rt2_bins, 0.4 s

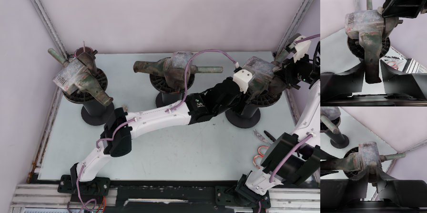R 373 -396 321, 76 48 -44, 61 -76 22, 24. L 301 -282 247, 63 -71 -31, -71 -69 13, 47. Camera -192 -49 967, 52 8 -85, 8 -100 -4

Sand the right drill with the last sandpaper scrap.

0 136 135 126 121 128 134 255 128 128 128 128 128 128 253
